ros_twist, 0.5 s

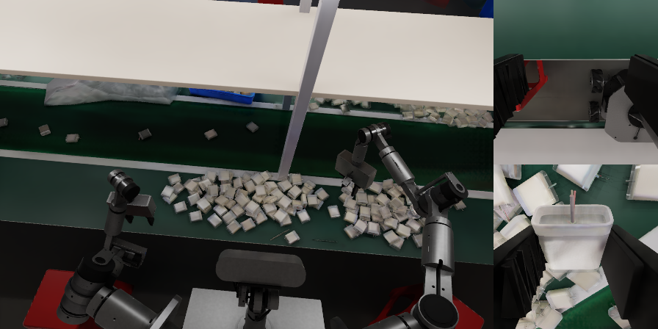R 540 -360 121, -12 -12 -99, 71 68 -17, 39. L 338 447 101, -4 1 -100, -1 -100 -1, 72. Camera -88 20 1179, 55 3 -83, 9 -100 2

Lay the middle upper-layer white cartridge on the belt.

right_twist: {linear: {x: 0.223, y: 0.038, z: -0.050}, angular: {x: 0.04, y: -0.68, z: 0.91}}
right_gripper: {position: 0.034}
left_twist: {linear: {x: 0.000, y: 0.000, z: 0.000}, angular: {x: 0.00, y: 0.00, z: 0.00}}
left_gripper: {position: 0.072}
